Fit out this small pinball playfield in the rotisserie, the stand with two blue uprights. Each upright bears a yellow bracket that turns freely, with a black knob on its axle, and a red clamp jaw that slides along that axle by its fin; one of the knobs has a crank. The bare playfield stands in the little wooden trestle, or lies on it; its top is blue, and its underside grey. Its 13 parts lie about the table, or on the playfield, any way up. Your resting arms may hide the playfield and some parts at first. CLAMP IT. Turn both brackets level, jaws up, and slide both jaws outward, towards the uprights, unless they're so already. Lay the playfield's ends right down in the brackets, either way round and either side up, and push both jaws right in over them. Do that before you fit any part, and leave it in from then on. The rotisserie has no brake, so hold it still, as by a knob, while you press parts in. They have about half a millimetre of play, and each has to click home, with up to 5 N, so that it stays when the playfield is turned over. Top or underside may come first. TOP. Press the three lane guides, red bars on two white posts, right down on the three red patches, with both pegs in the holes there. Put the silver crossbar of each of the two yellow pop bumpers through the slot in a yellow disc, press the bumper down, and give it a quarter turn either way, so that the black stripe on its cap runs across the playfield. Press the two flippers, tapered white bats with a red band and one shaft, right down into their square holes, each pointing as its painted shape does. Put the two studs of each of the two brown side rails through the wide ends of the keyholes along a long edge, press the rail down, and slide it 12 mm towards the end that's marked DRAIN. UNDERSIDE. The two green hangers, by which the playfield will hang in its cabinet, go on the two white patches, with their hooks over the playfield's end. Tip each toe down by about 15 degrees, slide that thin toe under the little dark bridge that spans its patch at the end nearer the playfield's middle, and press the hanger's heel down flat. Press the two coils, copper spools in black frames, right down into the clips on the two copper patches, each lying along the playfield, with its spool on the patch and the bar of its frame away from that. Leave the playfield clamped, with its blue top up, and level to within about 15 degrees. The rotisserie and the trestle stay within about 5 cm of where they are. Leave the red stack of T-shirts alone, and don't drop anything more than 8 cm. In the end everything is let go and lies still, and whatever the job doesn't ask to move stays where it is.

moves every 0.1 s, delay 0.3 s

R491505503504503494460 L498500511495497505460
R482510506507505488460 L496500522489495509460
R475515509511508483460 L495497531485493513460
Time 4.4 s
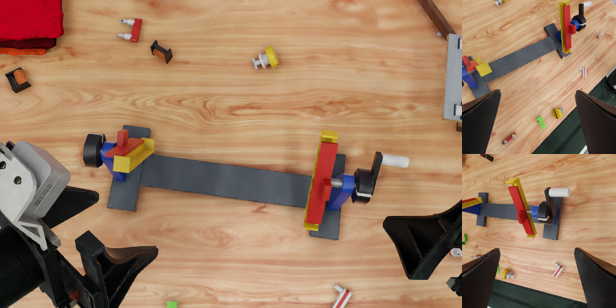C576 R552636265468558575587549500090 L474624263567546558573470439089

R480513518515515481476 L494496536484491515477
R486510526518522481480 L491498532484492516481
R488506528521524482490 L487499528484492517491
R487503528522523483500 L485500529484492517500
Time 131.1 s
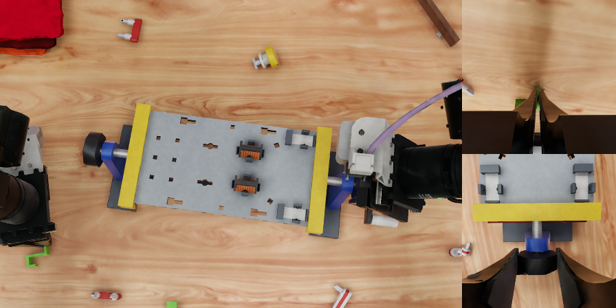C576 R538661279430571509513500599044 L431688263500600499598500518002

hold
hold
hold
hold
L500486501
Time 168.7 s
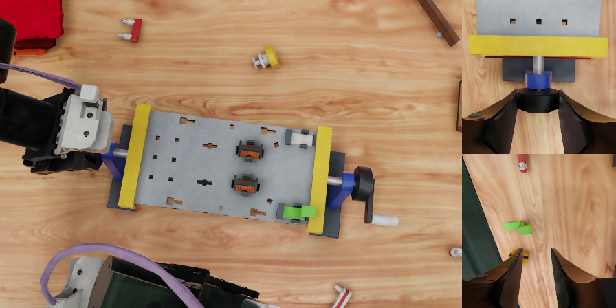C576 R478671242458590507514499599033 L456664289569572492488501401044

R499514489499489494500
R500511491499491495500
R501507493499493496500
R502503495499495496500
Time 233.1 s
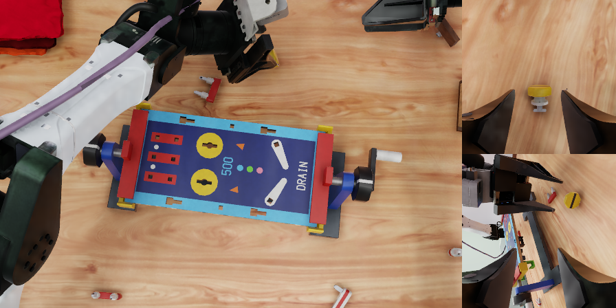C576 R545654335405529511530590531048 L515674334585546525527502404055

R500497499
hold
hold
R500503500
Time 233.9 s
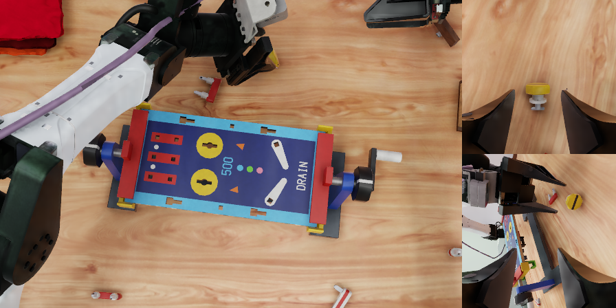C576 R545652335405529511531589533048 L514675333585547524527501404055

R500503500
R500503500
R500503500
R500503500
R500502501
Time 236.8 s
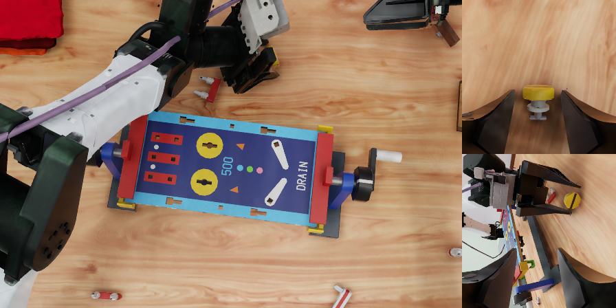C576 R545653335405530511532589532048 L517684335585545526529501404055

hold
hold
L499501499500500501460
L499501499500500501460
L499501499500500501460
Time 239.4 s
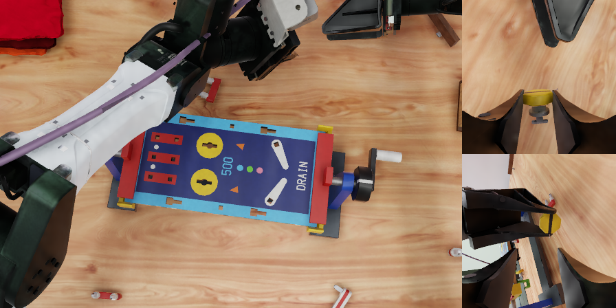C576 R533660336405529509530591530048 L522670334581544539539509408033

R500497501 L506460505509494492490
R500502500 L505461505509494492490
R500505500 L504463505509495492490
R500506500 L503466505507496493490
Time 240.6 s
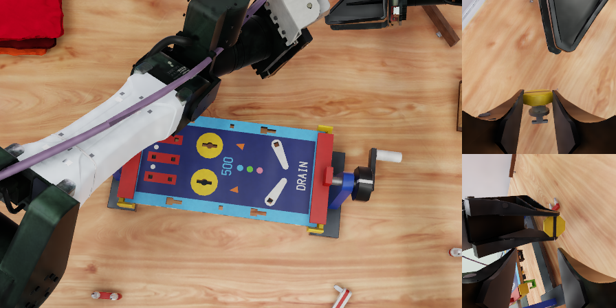C576 R533655336405529511531589533048 L524662335578537550548515414033

R500504500 L500504500
R500504500 L500511498
R500504500 L500511498498501502490
R500504500 L500509498
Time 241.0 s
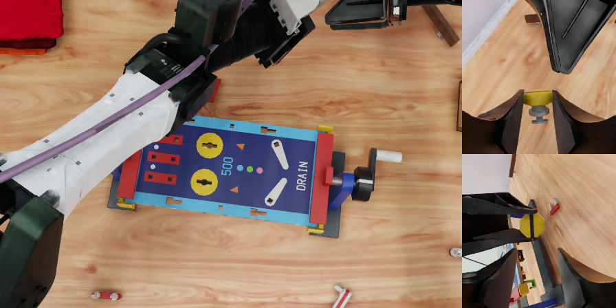C576 R533655336405529511531589533048 L525655336580530552549517415033

R500504500 L501509498
R500502500 L500509499
L500509499
L500508499
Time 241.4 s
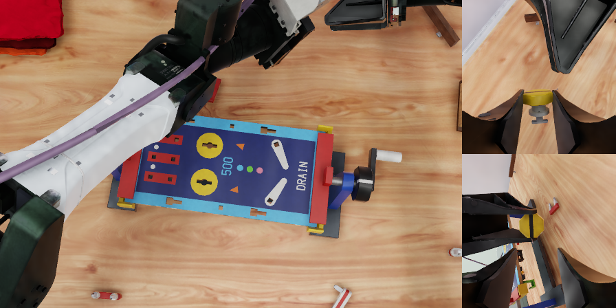C576 R533656336405529511531589533048 L525655336580531552549517415033

L500508499
L500508499
L499508500
L500507500
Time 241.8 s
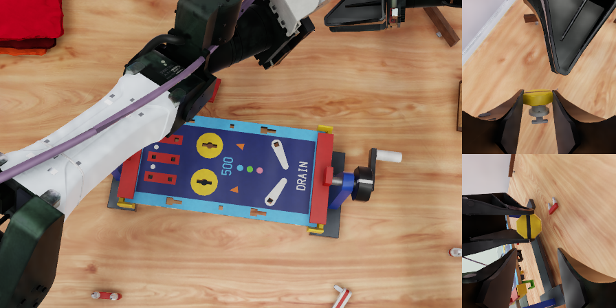C576 R533656336405529511531589532048 L525655336580531552549516414033

L500506500
L500505500
L500502501
hold
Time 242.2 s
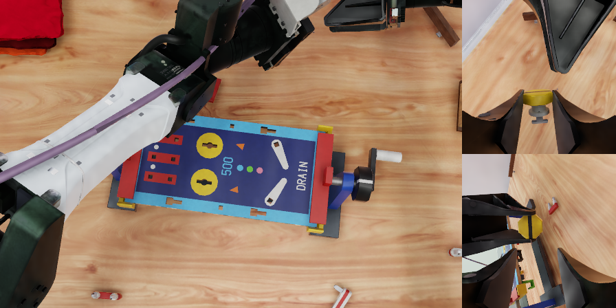C576 R533656336405529511531589532048 L525657336580532551549516414033

L500498501
L500498501
L500498501
L501498501
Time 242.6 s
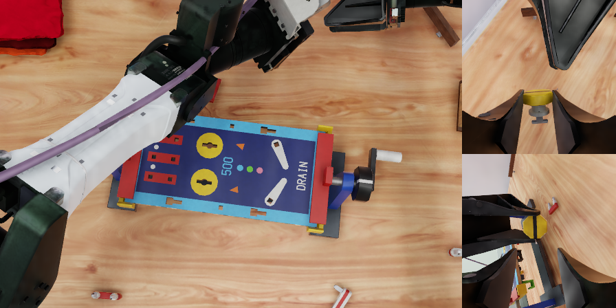C576 R533656336405529511531589532048 L525658336580533551549516414033

L501498500
L501498500
L500498501
L500498501
R492500502500496499500 L500498501
R485500504500493498500 L501498500
R485501504500492498500 L501498501
R483508496498493498500 L500498501
R481511488494494498500 L500498501
R485509488495496498500 L500498501
R486506494498497498500 L501498500
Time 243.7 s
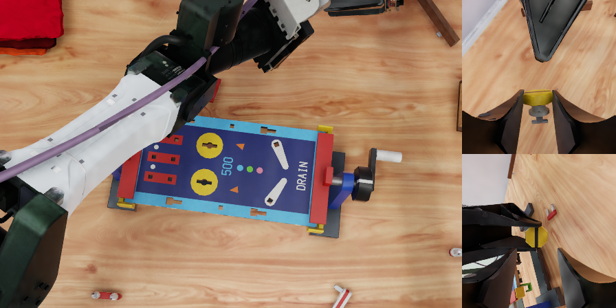C576 R531655341405529508530588537048 L525658336580533551549516414033

R488506497 L501498501
R488507498 L501498501
R487508499 L500498501
R486508499 L500498501
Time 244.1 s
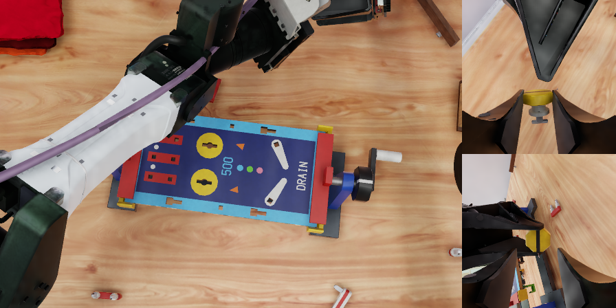C576 R528656338405530504530589534048 L525658336580533551549516414033

R485505499 L500498501
R488499500503499499500
R491494500504499499500 L501497500
R491489500506498499500 L501493501
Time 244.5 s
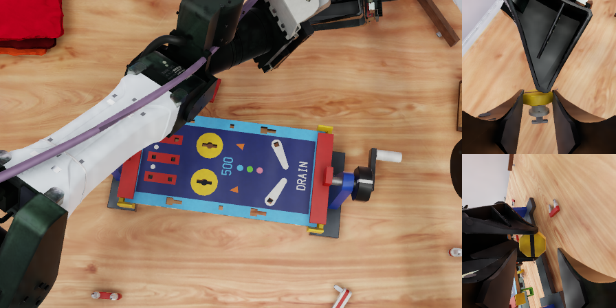C576 R525661338405530502530591529048 L525659336579534551549515414033

R492489500506498499500 L501492501
R492488500506498499500 L501492501
R492488500505498499500 L501493501
R492489500505499499500 L501493501
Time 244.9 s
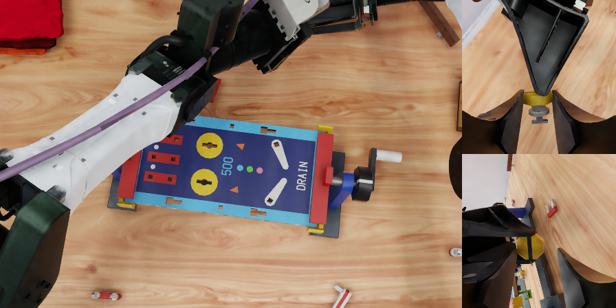C576 R525662338405530502530591530048 L525659336579534551549515414033

R495491500504499499500 L500494501
R500495500 L500497499
R504497501 L500498499
R505498501 L500498499
R504497500 L499498499
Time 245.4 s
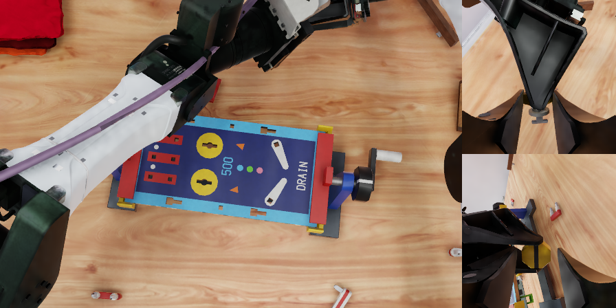C576 R522660338405531502530589534048 L525658336579533551549516414033

R503497500 L499498499
R502497499
R502499499
hold
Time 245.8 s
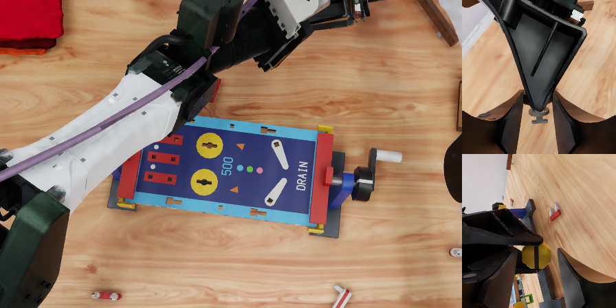C576 R522659338405531502530589534048 L525658336579533551549516414033

hold
R501502499
R501503499
R501503499
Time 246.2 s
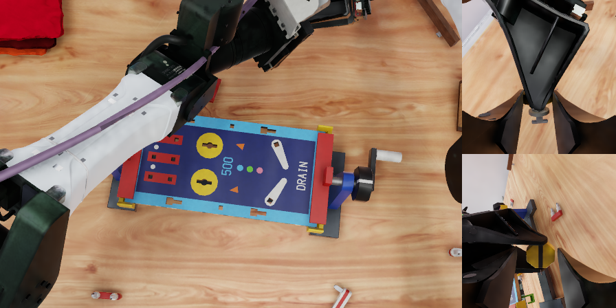C576 R522658338405531502530589535048 L525658336579533551549516414033

R501503500
hold
hold
hold
L500504499
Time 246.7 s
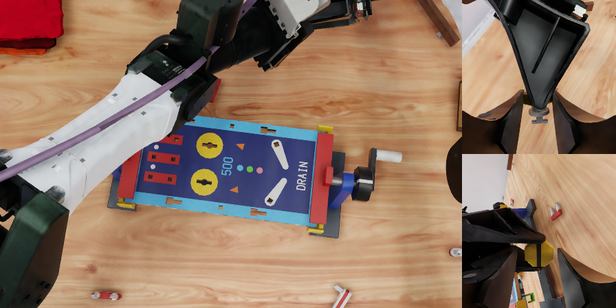C576 R522659337405531502530589534048 L525657336580532551549516414033

L499504499
L499504499
R499501501 L499504500
R499501502 L500504499
R499502502 L500504499
R499501502 L500504499
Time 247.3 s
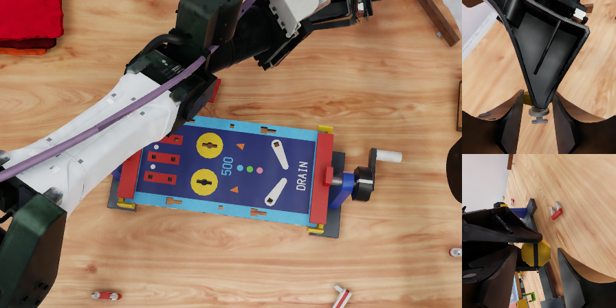C576 R522658337405531502530589534048 L525657336580532551549516414033

R499505501 L499504500
R499510500497500500500 L499503500
R499510500497500500500 L500504499
R498509500497500500500 L500503499
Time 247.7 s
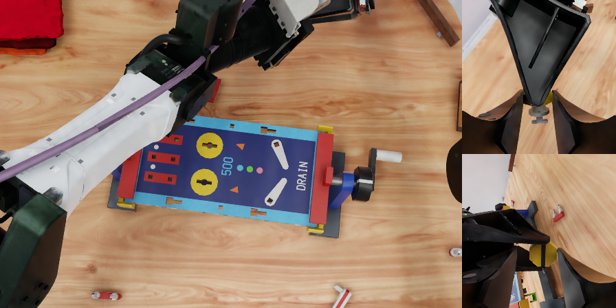C576 R522656338405531503530588537048 L525657336580532551549516414033

R499509500497500500460 L500503499
R498509500497500500460 L499503500
R498507499496500501461 L500503500
R497504498497499501468 L500504500
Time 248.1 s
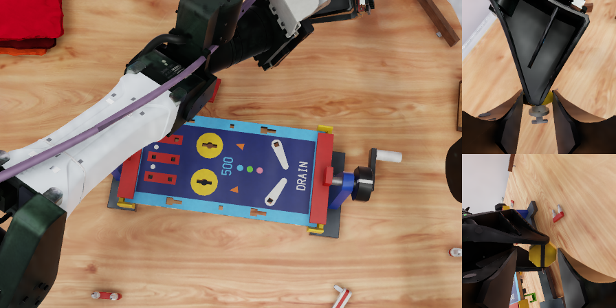C576 R523657339405532504531588537036 L525657336580532551549516414033

R497504498497499501468 L500504500
R498504498497499501468 L499504501
R499504498497500501490 L500504500
R499503498 L500503500
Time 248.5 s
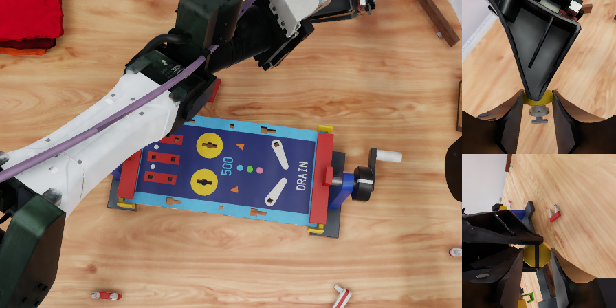C576 R523657339405532503531588536032 L525657336580532551549516414033

R499502498 L501502500
hold
R501496501 L502496503
R501495501 L502494504
